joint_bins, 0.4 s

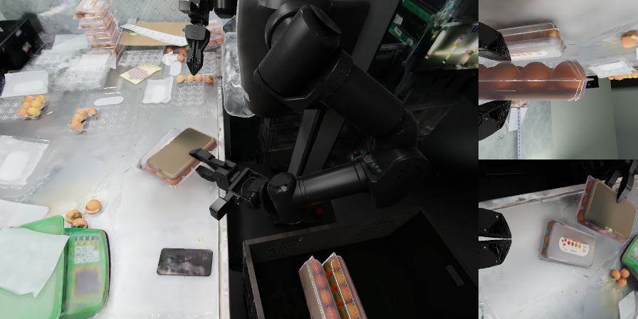R joints 27 -43 -25 -151 4 52 84, 273 -229 227, 17 57 -80, 96 -29 0, 0. L joints 54 13 12 -122 87 32 -26, 252 141 141, 82 -56 -10, 5 -11 99, 51. Camera 112 633 756, -1 -62 -78, -100 2 0

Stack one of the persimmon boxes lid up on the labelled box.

131 123 125 128 120 128 121 0 106 122 87 153 116 97 120 28
